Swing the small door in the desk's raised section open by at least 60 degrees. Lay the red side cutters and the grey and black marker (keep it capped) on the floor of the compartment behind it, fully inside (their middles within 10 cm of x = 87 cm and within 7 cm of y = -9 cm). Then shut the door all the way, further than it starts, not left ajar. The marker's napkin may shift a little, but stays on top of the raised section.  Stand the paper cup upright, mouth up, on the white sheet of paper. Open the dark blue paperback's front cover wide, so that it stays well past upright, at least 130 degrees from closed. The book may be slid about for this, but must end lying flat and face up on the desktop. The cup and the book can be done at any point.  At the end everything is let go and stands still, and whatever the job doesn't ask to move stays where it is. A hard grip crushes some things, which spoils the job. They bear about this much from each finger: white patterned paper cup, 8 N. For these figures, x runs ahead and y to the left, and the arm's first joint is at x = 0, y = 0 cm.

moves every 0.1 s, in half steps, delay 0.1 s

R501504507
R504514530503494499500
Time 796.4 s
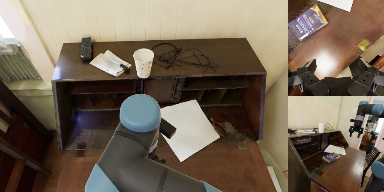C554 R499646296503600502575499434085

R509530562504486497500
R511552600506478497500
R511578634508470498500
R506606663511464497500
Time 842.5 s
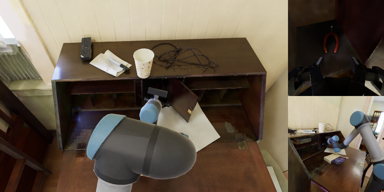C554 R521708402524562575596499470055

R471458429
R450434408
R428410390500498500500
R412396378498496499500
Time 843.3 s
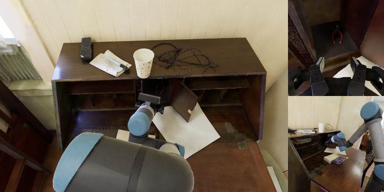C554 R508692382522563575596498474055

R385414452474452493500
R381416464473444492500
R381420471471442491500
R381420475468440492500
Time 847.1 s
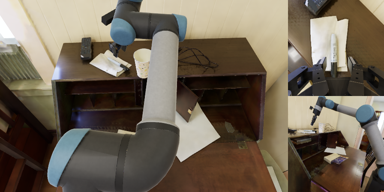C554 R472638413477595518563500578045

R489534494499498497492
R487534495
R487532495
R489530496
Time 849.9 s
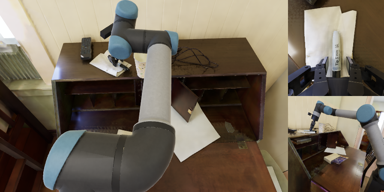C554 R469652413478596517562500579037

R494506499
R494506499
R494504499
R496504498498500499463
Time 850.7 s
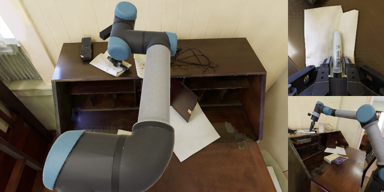C554 R468653413478596517562500579017

R500498500500500500484
R500496500500500500484
R502496501500500500484
hold
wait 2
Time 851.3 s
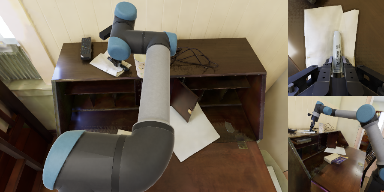C554 R468653413478596517562500579017

hold
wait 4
R504480493
R507456488500504500490
R508436461500518500490
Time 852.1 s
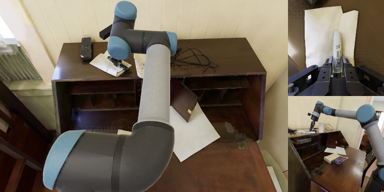C554 R468652413478596517562500579017

R509422434500532500490
R506414410500546500490
R507414392500554500490
R506414382500560500490
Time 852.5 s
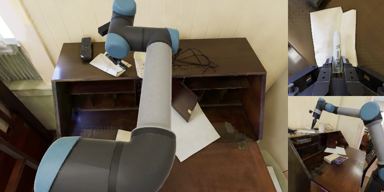C554 R469643405481596519572500570017

R503416378502562501490
R501418377502562501490
R500420379503560499490
R502432394501552498490
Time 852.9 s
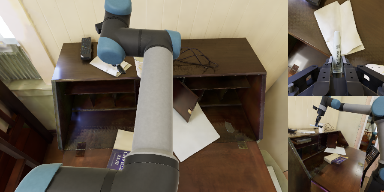C554 R470633391486596524587500549017

R500442409501544498490
R499458436500532500490
R498474458500520500490
R497484473500512500490
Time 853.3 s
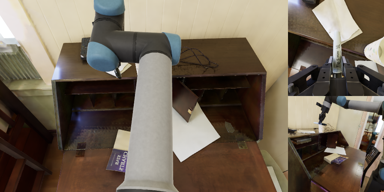C554 R470627382491596526594500533017

R497492485
R497496489
R495498493
R497498494
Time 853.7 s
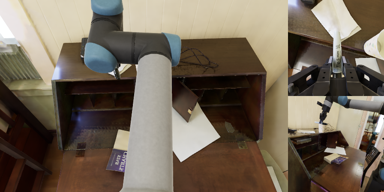C554 R470626380492596526595500531017

R497498496
hold
hold
hold
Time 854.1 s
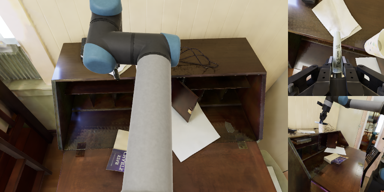C554 R470626380492596526595500531017

hold
R504504502
R512512502504500502490
R527526501509502505490
R544542499514504508490
R560558494521508512490
R576574487525510514490
R587586475530510516490
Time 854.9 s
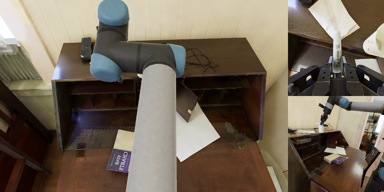C554 R475632380489594532596501529017

R594596458534510517490
R596604441538512514490
R593608423541512513490
R586608406543512513490
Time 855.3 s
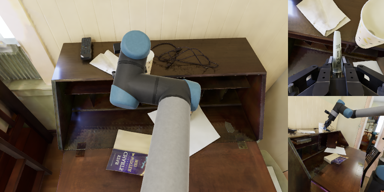C554 R486643374485588545597504525017

R575604389544510511490
R563598377544510508490
R547590370543508505490
R533582370539508503490
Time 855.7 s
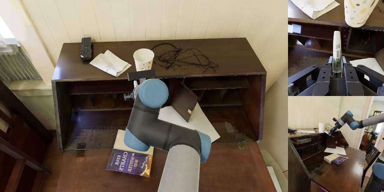C554 R495656361483578561598504522017

R519570375536506501490
R510558387530506499490
R502546405524504497490
R500532429517504498490
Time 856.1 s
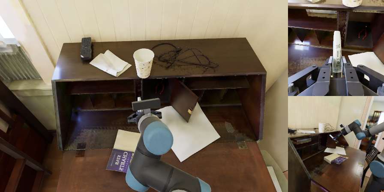C554 R497665346485567572598501519017

R500520454513502498490
R500512475507502499490
R501506487
R501502494
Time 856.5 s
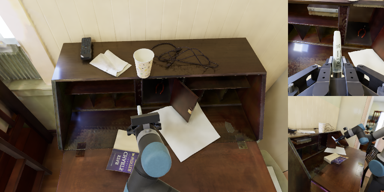C554 R496667341486565575598500519017

hold
hold
hold
hold
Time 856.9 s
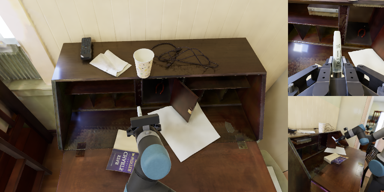C554 R496667341486564575598500518017

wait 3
R504500509
R513500535502500501490
R528502570504498500490
R543510613509498500490
R556526654512498502490
R564548686515496502490
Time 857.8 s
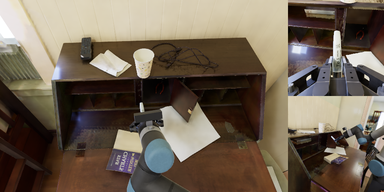C554 R500667350486563577598500519017

R568576707517496502490
R565606714519496503490
R559634708519496503490
R546652690519496503490
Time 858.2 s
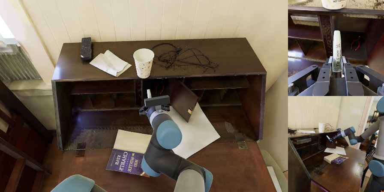C554 R509676374484557581598500520017

R534658663516496504490
R521648631512496502490
R512618594510496503490
R504582559506496501490
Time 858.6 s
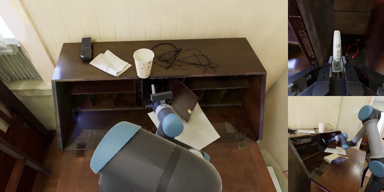C554 R514695394482551584598500521017

R499550534
R497528519
R496514511
R496508507
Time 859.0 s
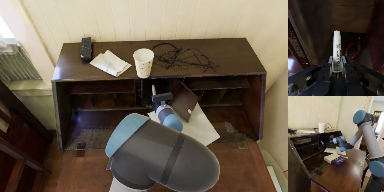C554 R514700397481550584598500522017

R495504504
R496500503
hold
hold
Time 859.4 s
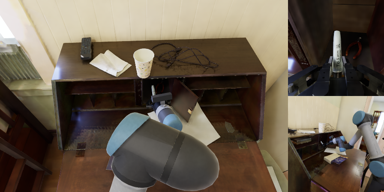C554 R513700398481550584597500522017

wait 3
R499498511500496500490
R497500521500494500490
R493502533500490500490
R491504541500486500490
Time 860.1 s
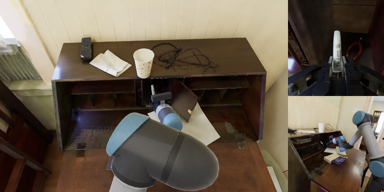C554 R513700399479550584597500524017

R490506538500488500490
R491508541498486499490
R491508541498488499490
R489510544496486500490
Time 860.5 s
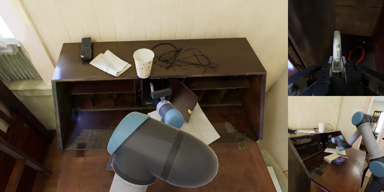C554 R512700404475550583596500529017

R488510546496486500490
R488512546494486499490
R489512549494486499490
R489512549494486499490
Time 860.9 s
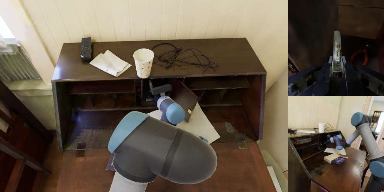C554 R511701409471552580594500534017

R491512541496488500490
R489514540492492498490
R490518538489494496490
R491520536485496494490
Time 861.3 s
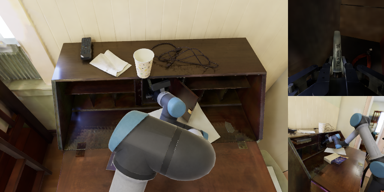C554 R510702414468554578592500539017

R492522535485496494490
R493522533485496494490
R495518525489498496490
R496520520489498494490
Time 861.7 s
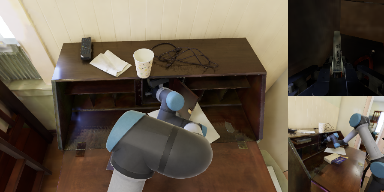C554 R509704418468560574592500540017

R495520518491500495490
R496522516491500495490
R497524514492500498490
R496520511494500499490
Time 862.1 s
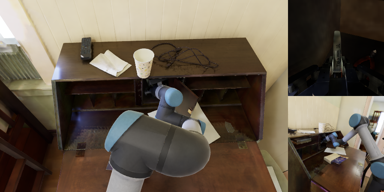C554 R508705420469563571592500540017

R497520510
R498520508496500498490
R499522506
R499524506496500498490
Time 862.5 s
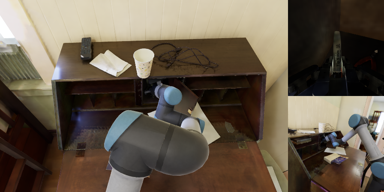C554 R508707421469564571592500540017

R500524504
R500524504
R501522503
R499520502
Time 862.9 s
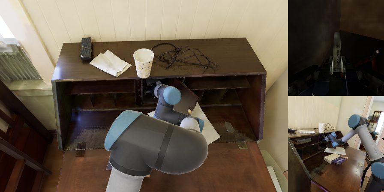C554 R508708422469564570591499540017

R500520500
R500520500
R500520500
R500520500
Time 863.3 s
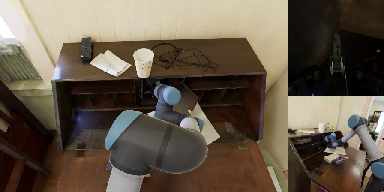C554 R508709422469565570591499540017

R502520501496500500490
R502520501
R502520501
R500520500
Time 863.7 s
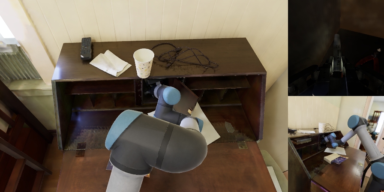C554 R508710423470565569591500541017

R500520500
R500518500
R500516500
R500514500
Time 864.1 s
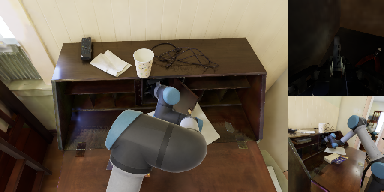C554 R508711423470566569591500541016

R500512500
R500510500500500500514
R500508500500500500510
R500504500500500500510
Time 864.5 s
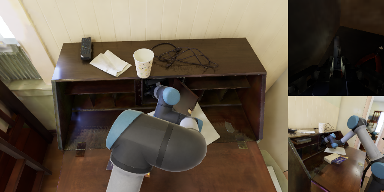C554 R508713423470566569591500541016

R500502500500500500510
R500498500500500500507
hold
R500496500
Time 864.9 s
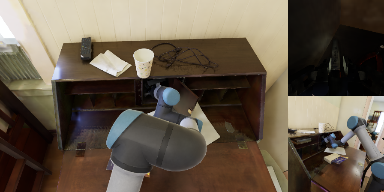C554 R508713423470566569591500541026

R500496500
R500496500
R500496500
R500496500
R500496500
R500496500
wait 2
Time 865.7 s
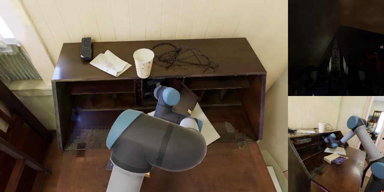C554 R508713423470566569591500541026

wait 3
R504486493
R508470486
R509468475
R512468466
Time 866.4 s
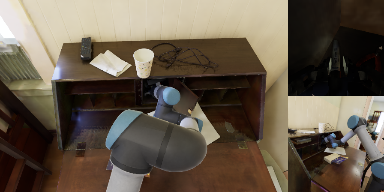C554 R508710421469566569591500541026

R512474458
R512480458
R511486456
R512490454
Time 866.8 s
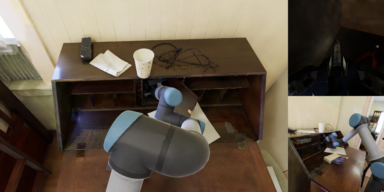C554 R509708417469566569591500541026

R513494452
R513496452
R513498452
R514498450
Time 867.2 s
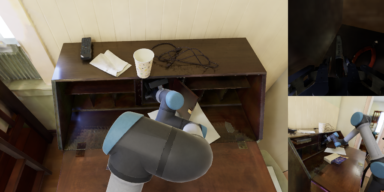C554 R510707412469566569591500541026

R512498449
R511498456
R514494458
R517488461
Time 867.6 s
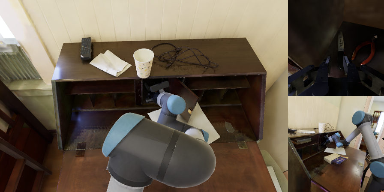C554 R511707406469566569591500541026

R520484461
R522480460
R522480460
R522478460
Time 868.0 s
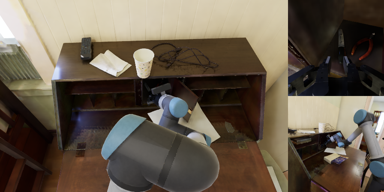C554 R513704401469566569591500541026

R522478460
R521480461
R538462436
R552444410
